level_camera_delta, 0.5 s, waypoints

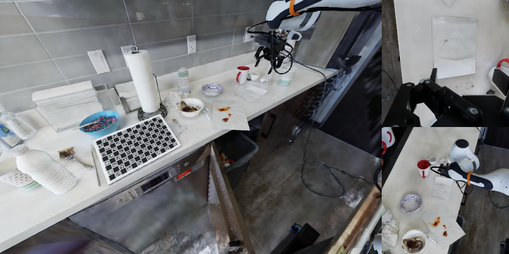R 395 285 811, -12 98 18, -56 -21 80, 87. Camera 451, -3 65 76, 100 5 0

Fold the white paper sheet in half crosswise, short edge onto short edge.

done
